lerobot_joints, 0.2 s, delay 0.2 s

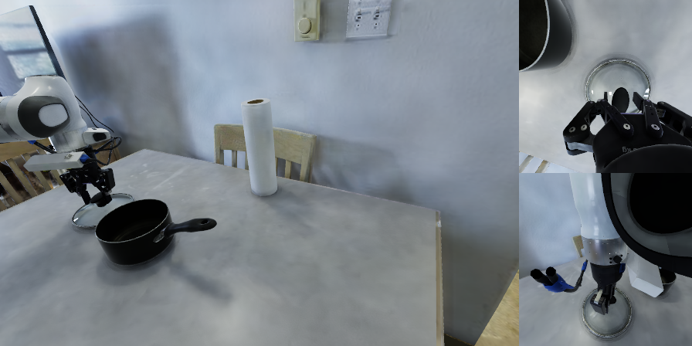R joints 29 38 -2 -104 1 141 -3, 570 288 49, -2 -2 -100, -47 88 -1, 59. Camera 283 -466 435, 75 47 -47, 50 -86 -8
{"j1.pos": 28.7, "j2.pos": 37.7, "j3.pos": -1.8, "j4.pos": -104.4, "j5.pos": 0.9, "j6.pos": 141.0, "j7.pos": -2.8, "grip.pos": 67}

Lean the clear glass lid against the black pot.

{"j1.pos": 28.1, "j2.pos": 38.0, "j3.pos": -1.5, "j4.pos": -104.5, "j5.pos": 1.6, "j6.pos": 142.8, "j7.pos": -3.1, "grip.pos": 0}
